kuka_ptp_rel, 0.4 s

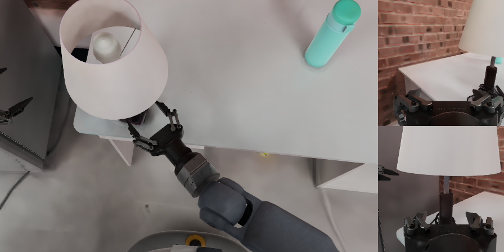R joints -49 63 -33 110 24 -10 21, 415 150 122, 70 68 -20, 70 -72 0, 76. L joints 58 3 20 -83 -87 -38 45, 446 430 155, 73 -63 -26, -65 -76 1, 100. Camera 120 10 967, 30 3 -95, 9 -100 0

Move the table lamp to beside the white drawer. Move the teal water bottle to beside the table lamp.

R: PTP_REL {A1 -1.69, A2 -5.34, A3 -0.03, A4 3.70, A5 0.34, A6 1.85, A7 -1.80}
R: GRIP(76.0)
